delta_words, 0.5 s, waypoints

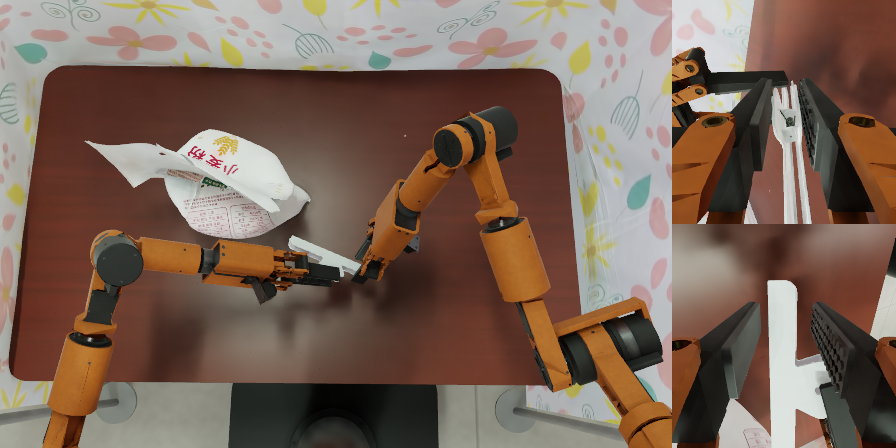R 42 950 163, -30 91 -29, -16 -34 -92, 34. L -15 926 143, 87 49 -3, -49 84 -23, 18. Camera 1048, 0 97 24, 100 0 0

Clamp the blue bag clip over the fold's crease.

R right 8 up 30 away 10 open 9 L right 2 up 1 tipaway 0 close 2
